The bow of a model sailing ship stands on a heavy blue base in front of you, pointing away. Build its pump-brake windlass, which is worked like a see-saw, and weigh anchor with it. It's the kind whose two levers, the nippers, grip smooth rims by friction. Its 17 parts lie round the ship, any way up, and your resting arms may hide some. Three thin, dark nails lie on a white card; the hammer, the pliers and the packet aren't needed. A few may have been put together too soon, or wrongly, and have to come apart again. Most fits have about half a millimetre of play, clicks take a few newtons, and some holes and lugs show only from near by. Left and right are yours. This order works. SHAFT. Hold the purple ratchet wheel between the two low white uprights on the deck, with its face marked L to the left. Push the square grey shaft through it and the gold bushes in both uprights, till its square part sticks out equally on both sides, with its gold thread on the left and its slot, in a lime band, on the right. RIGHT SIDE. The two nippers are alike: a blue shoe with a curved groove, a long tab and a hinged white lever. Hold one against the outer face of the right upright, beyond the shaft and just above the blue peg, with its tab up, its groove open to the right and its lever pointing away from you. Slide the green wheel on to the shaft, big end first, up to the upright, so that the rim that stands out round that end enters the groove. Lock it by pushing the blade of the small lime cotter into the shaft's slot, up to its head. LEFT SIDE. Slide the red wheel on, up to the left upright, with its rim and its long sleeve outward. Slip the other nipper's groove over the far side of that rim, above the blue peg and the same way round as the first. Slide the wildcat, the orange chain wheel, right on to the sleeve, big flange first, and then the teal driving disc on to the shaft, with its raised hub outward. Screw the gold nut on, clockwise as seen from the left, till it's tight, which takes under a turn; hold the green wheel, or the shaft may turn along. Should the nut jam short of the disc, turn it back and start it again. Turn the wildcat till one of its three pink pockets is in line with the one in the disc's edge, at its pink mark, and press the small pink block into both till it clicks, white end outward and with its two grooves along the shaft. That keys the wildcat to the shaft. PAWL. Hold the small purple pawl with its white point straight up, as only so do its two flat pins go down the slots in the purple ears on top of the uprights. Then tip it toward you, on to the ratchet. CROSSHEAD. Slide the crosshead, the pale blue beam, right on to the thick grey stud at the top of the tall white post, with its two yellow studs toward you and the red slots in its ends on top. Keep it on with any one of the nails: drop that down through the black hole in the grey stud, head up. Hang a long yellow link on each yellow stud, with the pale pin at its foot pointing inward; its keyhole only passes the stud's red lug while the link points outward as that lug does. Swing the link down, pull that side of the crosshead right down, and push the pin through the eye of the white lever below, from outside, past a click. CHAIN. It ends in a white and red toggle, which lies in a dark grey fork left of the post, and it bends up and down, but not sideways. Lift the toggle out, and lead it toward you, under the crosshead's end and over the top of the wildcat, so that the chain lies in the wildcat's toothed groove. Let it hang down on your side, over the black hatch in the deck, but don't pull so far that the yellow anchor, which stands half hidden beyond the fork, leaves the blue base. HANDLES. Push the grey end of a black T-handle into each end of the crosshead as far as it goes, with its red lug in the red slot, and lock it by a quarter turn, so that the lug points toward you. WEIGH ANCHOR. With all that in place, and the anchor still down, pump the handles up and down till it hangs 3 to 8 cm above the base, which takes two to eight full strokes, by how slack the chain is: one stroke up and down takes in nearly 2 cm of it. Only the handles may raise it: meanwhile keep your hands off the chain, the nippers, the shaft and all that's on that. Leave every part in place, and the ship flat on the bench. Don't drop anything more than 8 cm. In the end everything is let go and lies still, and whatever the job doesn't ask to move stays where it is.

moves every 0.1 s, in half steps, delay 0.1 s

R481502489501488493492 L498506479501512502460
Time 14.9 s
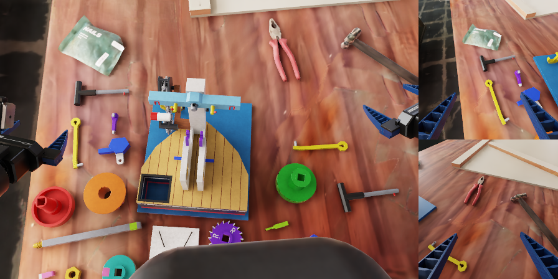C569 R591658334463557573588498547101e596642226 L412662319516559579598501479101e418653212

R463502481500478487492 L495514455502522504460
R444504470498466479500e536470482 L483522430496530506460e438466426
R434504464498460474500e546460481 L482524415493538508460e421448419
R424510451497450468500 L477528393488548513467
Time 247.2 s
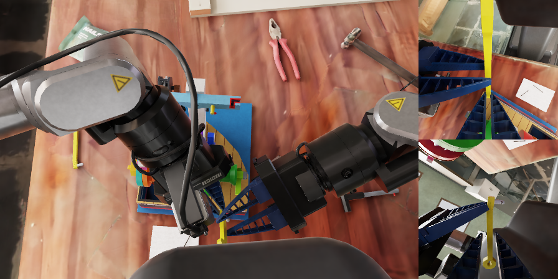C569 R502630263414530459551549429020e611586256 L503641272547576456414531460006e413585273

R517496507
R534490514
R553486520
R563484517
R573486510
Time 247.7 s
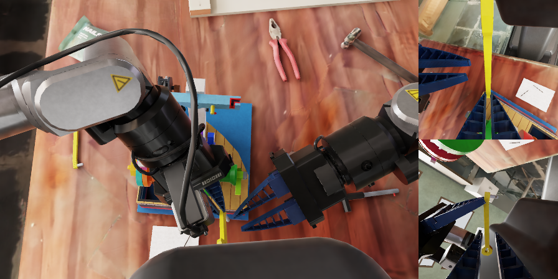C569 R510628265414529458551548429020e612583253 L503641272547576456414531460006e413585273

R577488501 Le502482499
R573490499 Le502480499
R566492498
R555492499
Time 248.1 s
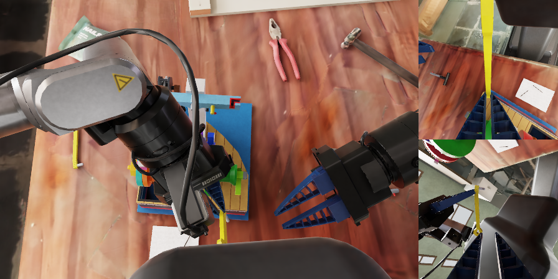C569 R527625265414529458551549429020e616578245 L503641272547576455414530460006e413583273

R547494501
R527498500
R509500500
L483498515502488508495
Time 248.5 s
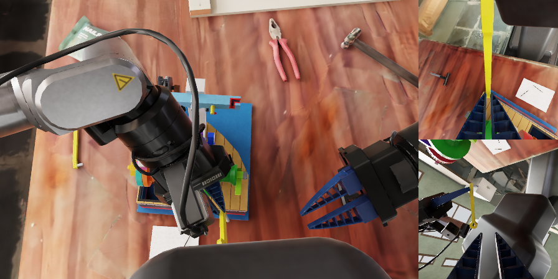C569 R533624265414530459551548429020e617576242 L503641272547576455414530460006e413582272

L468496530504476516495
L451492545505466522495
L442490554506460529495
L426488567508450534495
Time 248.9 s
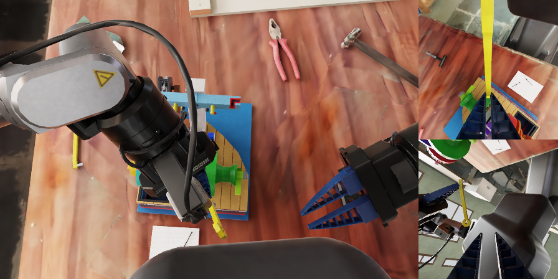C569 R533624265414530459551548429020e617576242 L496640279545583466420520444006e409576270

L416486577510442538495
L407488581511438539495
L406490584511436539495
L412506574510442538495
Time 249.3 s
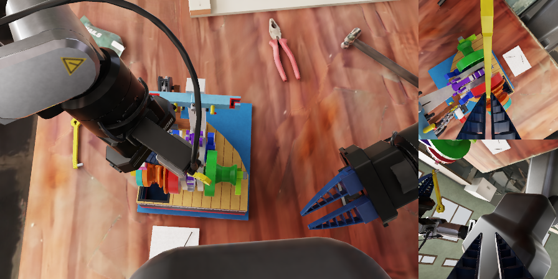C569 R533624265414530459551548429020e617576242 L478638295530595489448506415006e407567265

L419520566509448536495
L431520551506456533495
L442514541502464530500e540478513
L464508540500476522500e545482518
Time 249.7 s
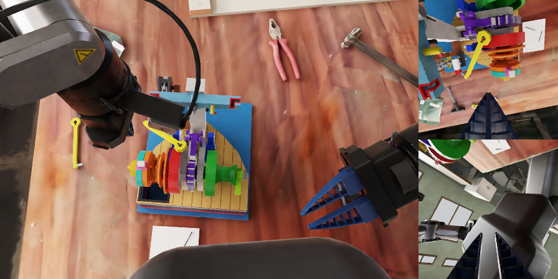C569 R533624265414530459551548429020e617576242 L462641307507600501482502402000e411562265

L480502544499486516500
L500500500500500500500
L500500500500500500500
L496498506
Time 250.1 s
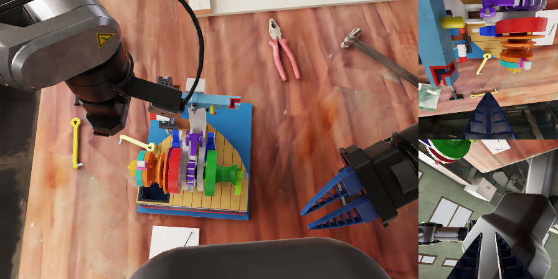C569 R533624265414530459551548429020e617576242 L459641312499600501490500401000e416561268

L499500507
hold
hold
L492518502503512496531
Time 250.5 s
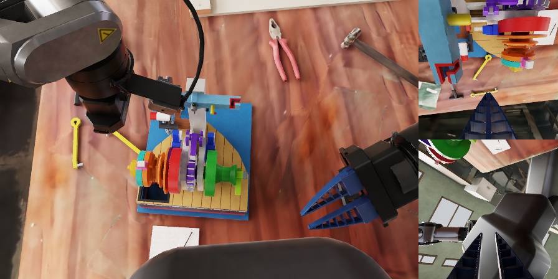C569 R533624265414530459551548429020e617576242 L459641313498600501490500400000e416561268

L484536504504524491531
L472556503500534491522
L468566503497540495500
L463582515494540496500
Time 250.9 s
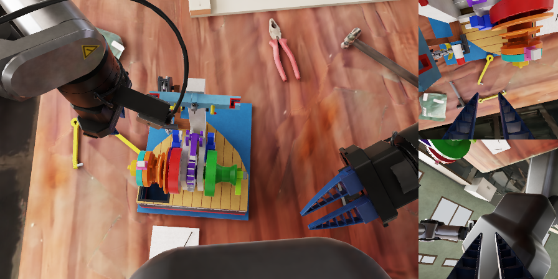C569 R533624265414530459551548429020e617576242 L455649314504600502470503405031e412565267

L460594527492538497500
L462596535492530497500
L466590540494524496500
L473580536495518498500
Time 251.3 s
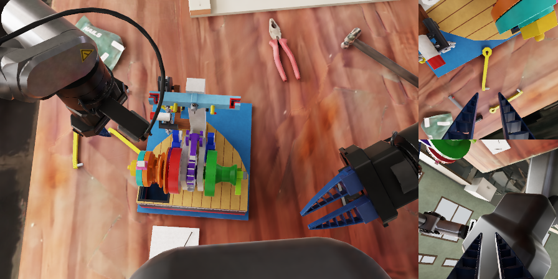C569 R533624265414530459551548429020e617576242 L447667321506600497445500417031e412576271

L480572526496514502500
L487560518499510503500
L488554515499508503500
L493532508
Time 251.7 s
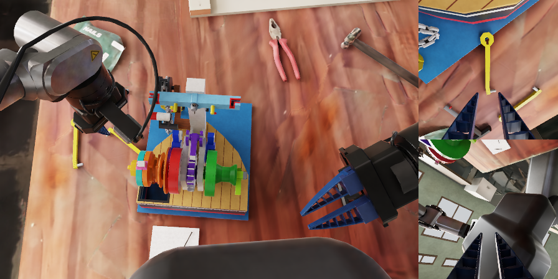C569 R533624265414530459551548429020e617576242 L443680327505600494436499423031e416586274

L497512499
hold
hold
hold
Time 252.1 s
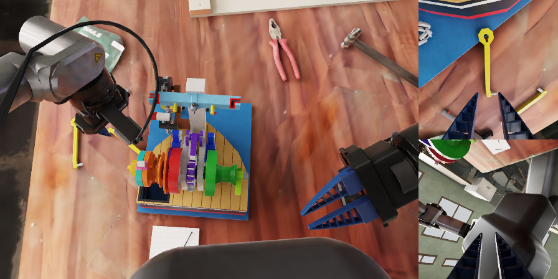C569 R533624265414530459551548429020e617576242 L443683327504600494435498424031e418589275

hold
L500514500502500499500
L502528499503498496500
L500522496
L498518496
L500518500
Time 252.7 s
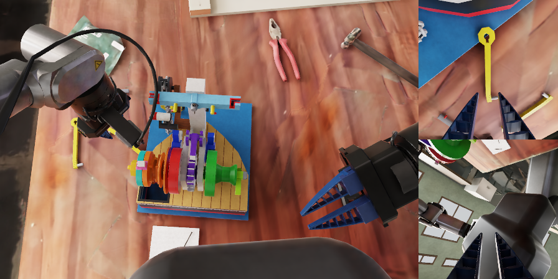C569 R533624265414530459551548429020e617576242 L443687327506600495436500423031e417591275

L501516497
L502514499
L502514499
L501514497
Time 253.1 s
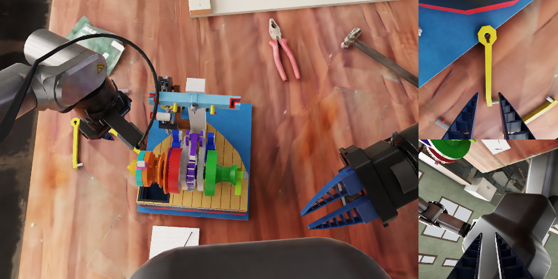C569 R533624265414530459551548429020e617576242 L443690327506600495436500423031e417592275

L500508500
L500508500
L502510499
L501512497
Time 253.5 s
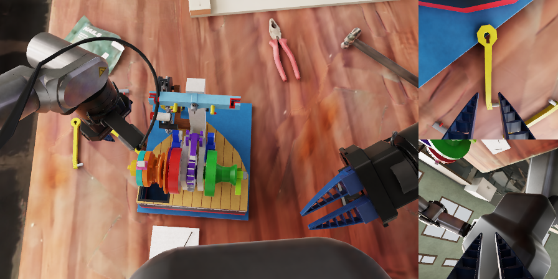C569 R533624265414530459551548429020e617576242 L443691327506600495436500423031e418593275

L502510499
L500506500
hold
L500502500502502499469
